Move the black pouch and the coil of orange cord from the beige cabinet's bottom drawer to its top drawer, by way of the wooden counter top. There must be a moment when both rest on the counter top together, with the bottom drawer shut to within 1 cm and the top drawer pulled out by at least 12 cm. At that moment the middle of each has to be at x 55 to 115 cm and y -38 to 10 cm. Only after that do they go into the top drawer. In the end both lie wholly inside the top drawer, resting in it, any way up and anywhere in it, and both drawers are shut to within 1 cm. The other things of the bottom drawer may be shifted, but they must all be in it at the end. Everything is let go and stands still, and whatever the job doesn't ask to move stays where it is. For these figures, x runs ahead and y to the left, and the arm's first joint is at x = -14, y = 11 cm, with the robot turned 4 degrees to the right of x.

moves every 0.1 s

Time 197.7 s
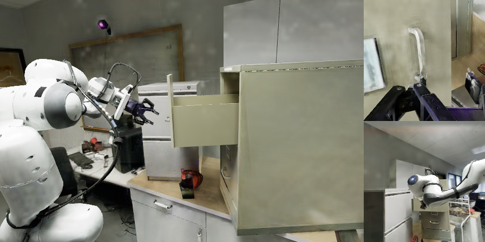C514 R465558488584554503446583511056e408517366

R486543509509513504500
R490544509509513504500
R492546509510513504500
R494534507507509504500
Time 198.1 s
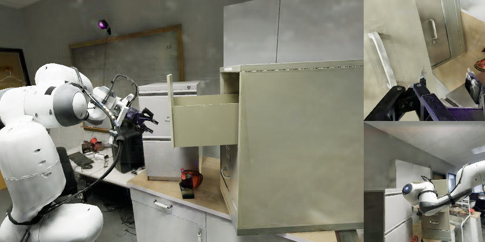C514 R463571492583556499446580525056e408518374

R496535508508509504500
R498537508509509505500
R500543510511511506500
R500534507508508505500
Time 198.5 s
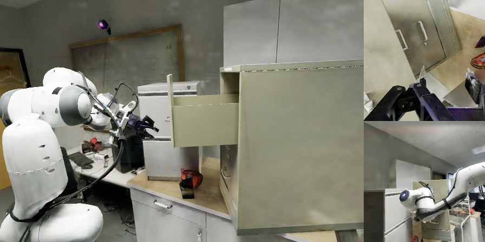C514 R463581495581558498447576537056e408519379

R502537507508509505500
R503539507509509506500
R504545508510511507500
R504535505507508506500
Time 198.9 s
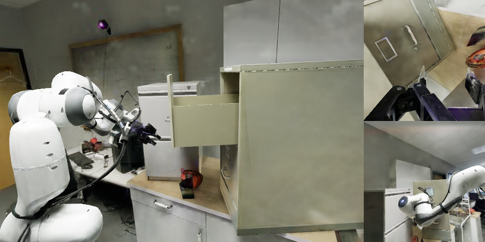C514 R464592499579561497448571548056e409520385

R505537505507509506500
R505538507509510507500
R506543508511511508500
R505533506508508507500
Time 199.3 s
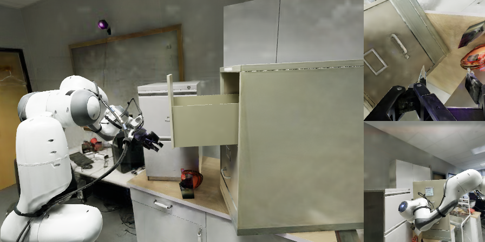C514 R467603501576565496449563558056e410522390

R507535506508509507500
R508537507509510508500
R509542508511511509500
R512546509512512510500
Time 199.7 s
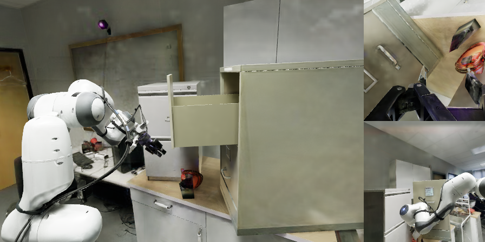C514 R470614504572570497450554568056e412524395

R514547509512513510500
R514543508511512510500
R515542509512512511500
R516541509513513512500
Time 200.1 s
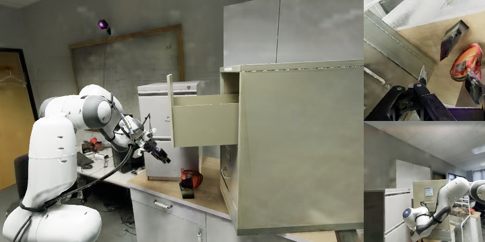C514 R475628507565576499454540579056e415527401

R515535507511512511500
R518534507512512511500
R520534508513513512500
R516528506511511510500
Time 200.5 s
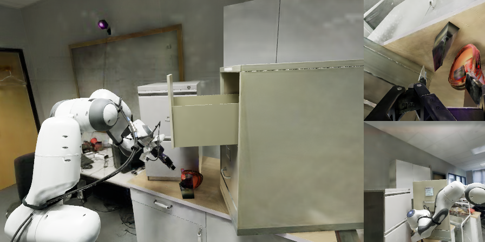C514 R481638509557582502460525588056e419530405

R518525505510510510500
R516522505510509510500
R515519504510509509500
R513516503508508508500
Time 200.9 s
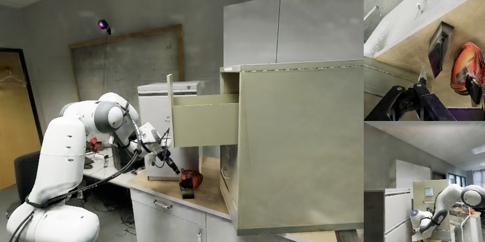C514 R487645511550586506466513593056e423533407

R511513502507507507500
R508510502506506506500
R506508502505506506500
R505507501504505505500
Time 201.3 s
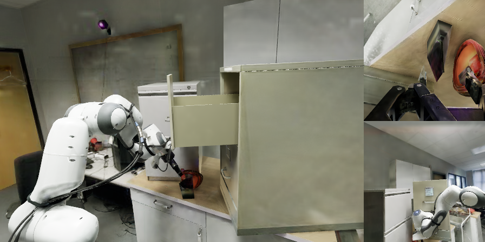C514 R491648511547588509470506595056e425534408

R504507501504505505500
R504507501504504505500
R504507501504504505500
R503505500503503504500
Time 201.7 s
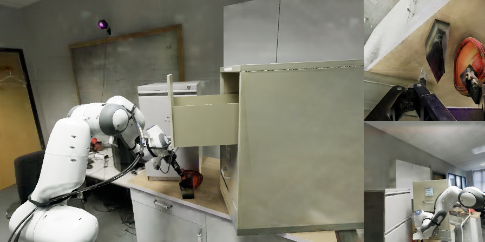C514 R493650512545589511472502596056e427535409

R500504500502503503500
R498502500501502503500
R497501500500502503500
R497501500
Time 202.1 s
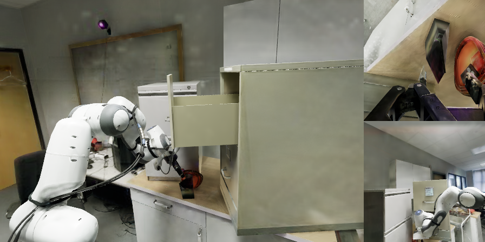C514 R494650512544589512473501596056e427535409

R497501499
R497501499
R498501498
R499500498
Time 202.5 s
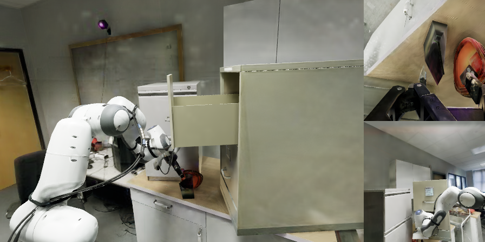C514 R493650512542590512475499597056e427536409

R499500498
R500499498
hold
hold
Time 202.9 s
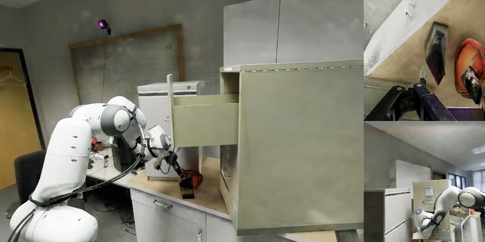C514 R493650512542590511475500597056e428536409

hold
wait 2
R504510500
R508521501501501499500
R512529502
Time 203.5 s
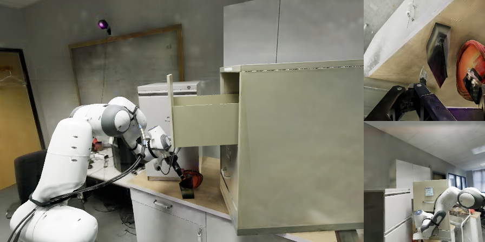C514 R493652511542590510475501597056e428536410

R516534505
R517531508
R517527509502501498500
R515521509502501498500
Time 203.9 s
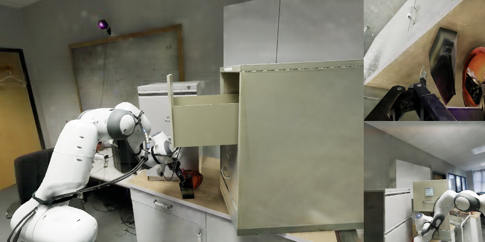C514 R497662511541591508475502597056e431541414

R513516510503500498500
R510510509503500498500
R508505507503500498500
R506502506503500498460
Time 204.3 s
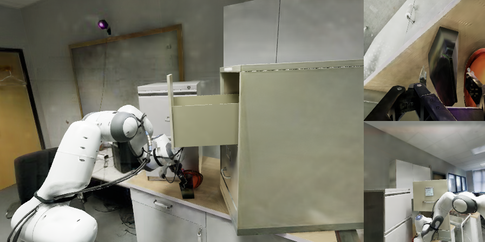C514 R498665512541591508475502597055e432544416

R504501505503500498460
R504501504503500498460
R503501504503500498460
R503501503502500498467
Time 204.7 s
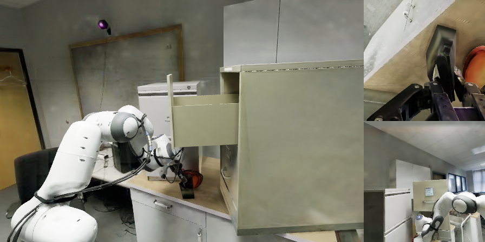C514 R499665513541590510475501597020e432544417

R502501501501501498476
R501501500501501499483
R500501500500500499483
R499501500500500500483
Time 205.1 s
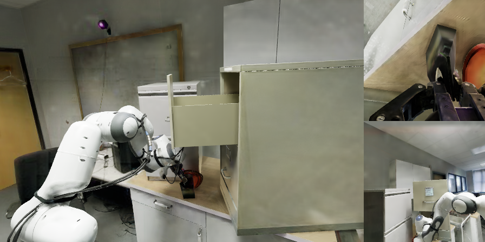C514 R500665513543590511475500597017e432544417

hold
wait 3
R499495500500500498490
R499489500501500496490
R499480500502500493490
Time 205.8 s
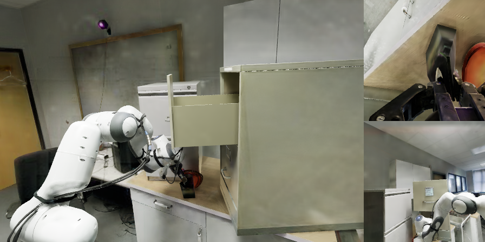C514 R500664514545589511476500597017e431544417

R499472499502500492490
R499474496502500494490
R498478494501500497490
R498482492
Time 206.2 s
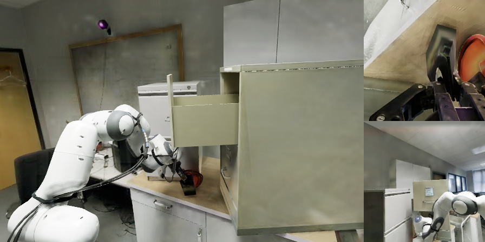C514 R500661515550586512475500597017e429543417

R498486491
R498487491
R498487492
R497488493
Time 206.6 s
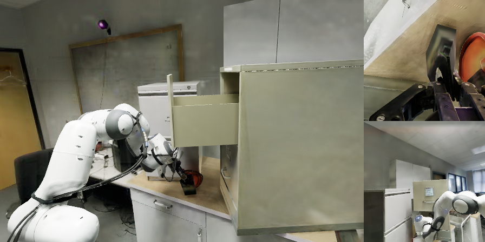C514 R500659514550586513476500597017e428542416

R498491495
R498496496
R499500498
hold
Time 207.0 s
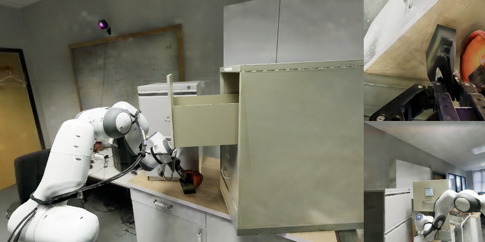C514 R500657513550586513476500597017e428540414

R501502501
R501501502
R501501503
R501501503
R501501503
R501501503
R501501503
R501501503
R488486504498497498490
R474472506496495496490
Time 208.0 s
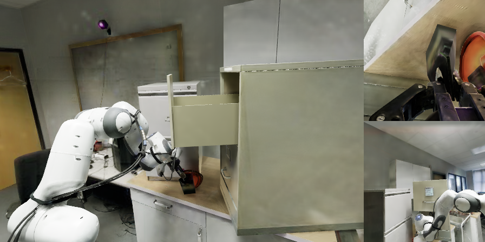C514 R498657513550585512475501597017e427539414

R461455507495492494490
R452441506494490493490
R452433504495489493490
R454430501495489493490
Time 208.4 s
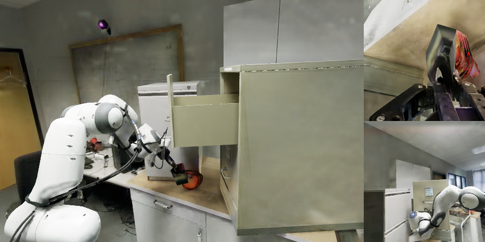C514 R485641519556582513466508594017e420534410

R460431499496489494490
R464432498496489494490
R468432499497488494490
R470432501497488493490
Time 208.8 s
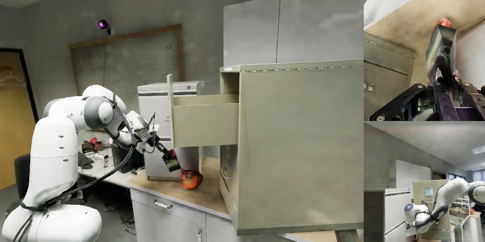C514 R474619522560578517457513589017e415528401

R473430503498488493490
R475429506498488493490
R478428508498488493490
R481427509499488493490
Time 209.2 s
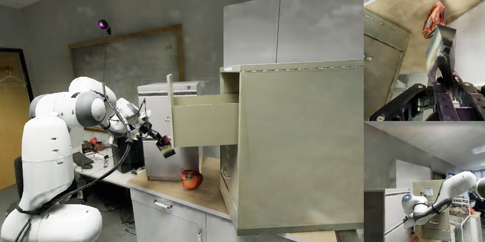C514 R466598525563574524448517584017e412524394

R483426510499488492490
R485426510499488492490
R487426510499488492490
R488426510499488492490
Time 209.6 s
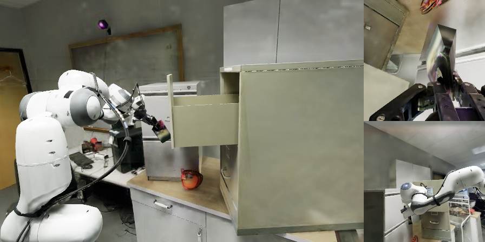C514 R461575528565569531440521577017e411521389

R490425510499488492490
R492425510499488492490
R495425509500488491490
R497425509500488491490
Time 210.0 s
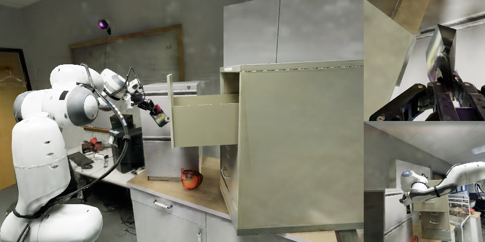C514 R458551531566563539434526570017e410520386

R499425508499488491490
R501424508499488490490
R504424508499488490490
R505425509499488490490
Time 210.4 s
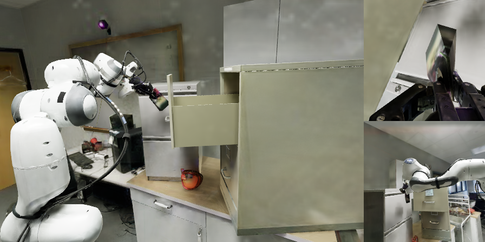C514 R459527532568556547429533562017e410520385

R509426509499488490490
R513427511499487490490
R519429515499486490490
R524431520499486489490
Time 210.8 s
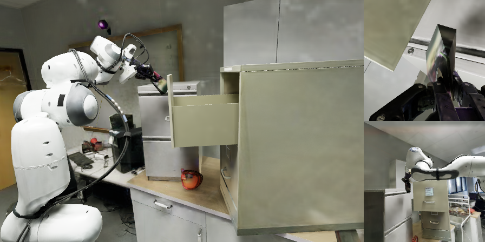C514 R462504531568549555426541554017e410521386

R533435523499485488490
R541438525498485486490
R546452519497487488490
R548464514496489489490
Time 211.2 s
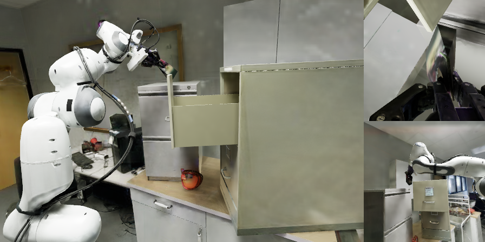C514 R473488532566545560426551543017e414523392

R545474510496490491490
R544483504494492492490
R544490499493493494490
R545495495492493495490
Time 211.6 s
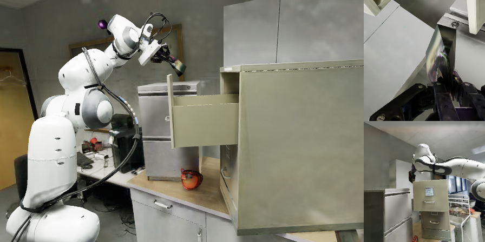C514 R486483529565545561427559534017e418526397

R533498497494495496490
R532503494493495497490
R532508492492495498490
R537512487490495499490
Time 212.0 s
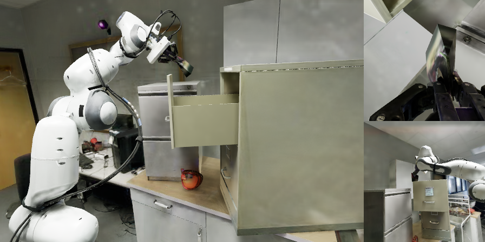C514 R496485525564549559427563526016e421527398

R531509491493496499490
R531511489492496500490
R531515488491496501490
R534519485490495501490
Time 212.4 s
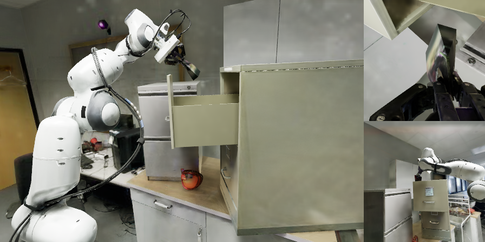C514 R505489519563556554426565518016e424527397

R528514491493496500490
R528518490492496501490
R526523488491495503490
R529527485489494504490
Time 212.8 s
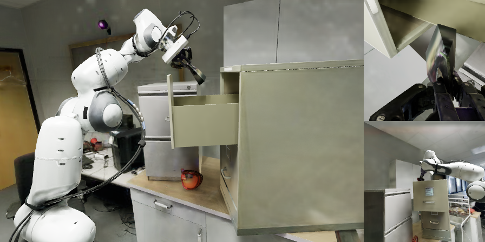C514 R513496513560563549424564509016e427528397

R524519490492495503490
R523522490492494504490
R520528491492493505490
R520534489490492506490
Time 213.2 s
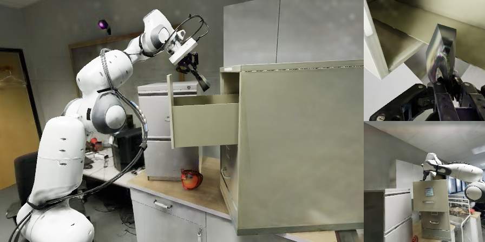C514 R519504507554572544421561499016e430529397

R517526493493494505490
R512529493493493507490
R508533493493491509490
R506534493493491510490
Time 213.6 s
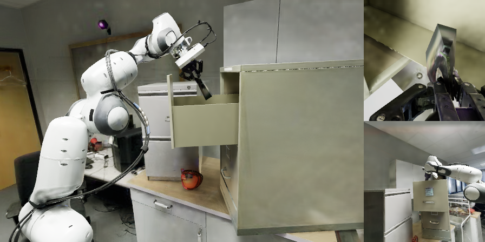C514 R521514503546580539416553488016e433530397

R503538491493489512490
R500540490493488514490
R499533493495489512490
R495531491496489513490
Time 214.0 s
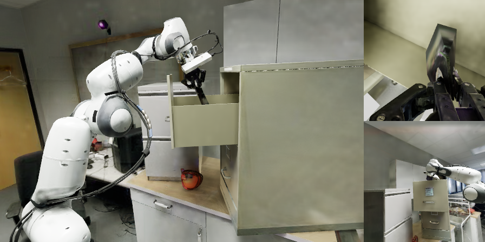C514 R520526498530589534412540475016e436531397

R489532488496488516490
R491524491497490513490
R489524488498489514490
R485525486498488516490
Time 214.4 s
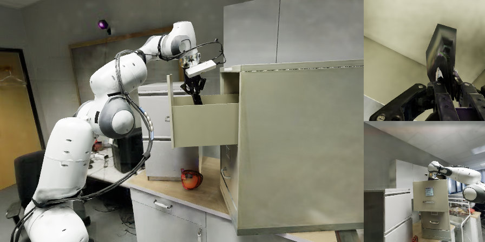C514 R515535493513594530410524464016e439531396

R481524483498487519490
R482522482499488519490
R488515488500491514490
R494514492502493511490
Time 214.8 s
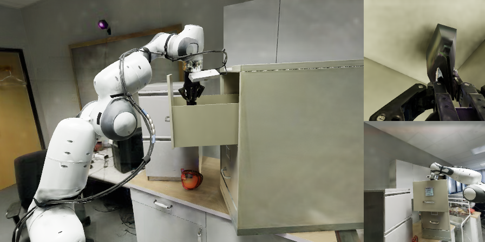C514 R508541486493596526412506453016e441532394

R496514496502494509490
R498513498502495508490
R501514500502497506490
R503514503503499504490
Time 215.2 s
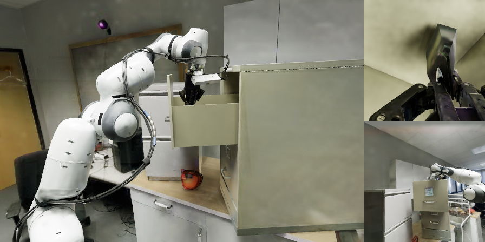C514 R507544484486596525414500449016e442532394

R503514504503500502490
R504513504503500502490
R504511504504500501490
R503509503504500501490
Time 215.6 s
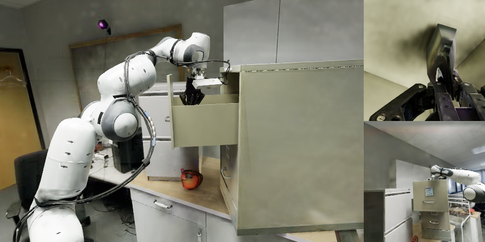C514 R507549485484596523415498448016e442532394

R503507502504501500490
R503504502504501500538
R503502502504501500538
R503500502504501500538
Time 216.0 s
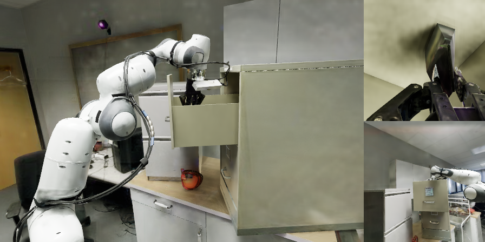C514 R507550485484596523415498448030e441531393

R504500502504501500528
R504502502504501500519
R504503503504501501510
R503503501503501501500
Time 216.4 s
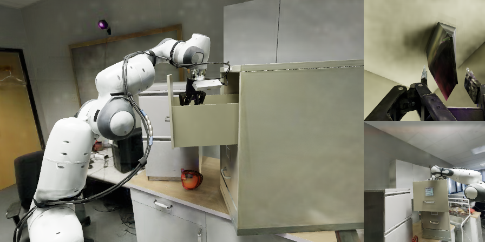C514 R507549485484595526414500448054e441530392

R502503500
R501502500
hold
hold
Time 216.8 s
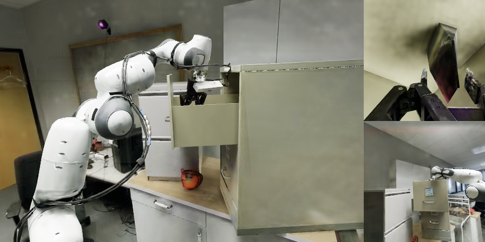C514 R508550485484595527414500449054e440530391

hold
hold
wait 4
R503487497
R505474494500501498500
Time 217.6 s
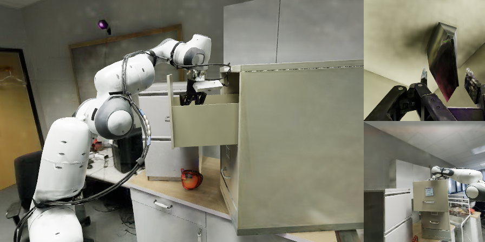C514 R508549485484595527414500448054e440530391

R508469498501502495500
R511471505501504492500
R518476518502508488500
R523479530503512484500
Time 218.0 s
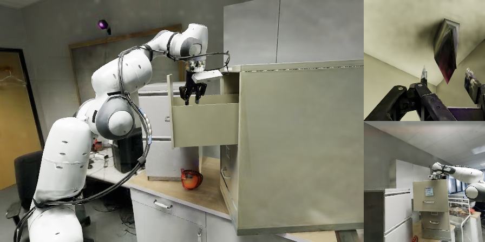C514 R510539486493595532413510451054e440530391

R528476541506514482500
R529472545508516481500
R528467544511517482500
R528463541512517482500
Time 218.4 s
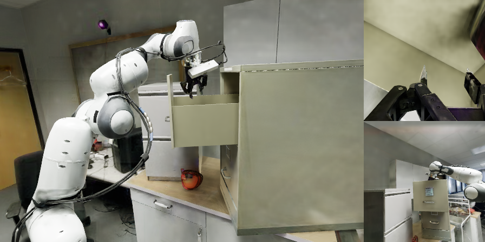C514 R517530498515590541411531465054e438530394

R523458537513518483500
R519453534514518484500
R510447531515518486500
R502443528516518487500
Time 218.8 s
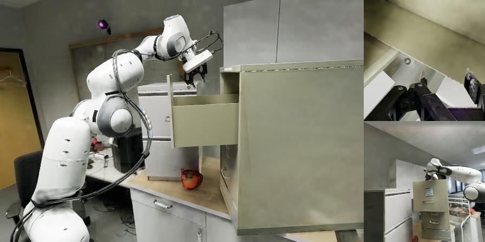C514 R521515508536578551414548486054e435530396

R488441524517519489500e484497507
R476440521517519490500
R459447515515519494500
R447454511514518496500
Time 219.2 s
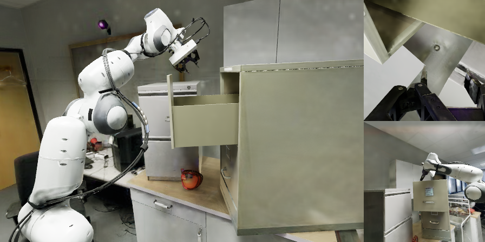C514 R513497515551564557418557510054e430529397

R446469506511516499500
R449483503509515501500
R454493501507514502500
R471500499505510501500
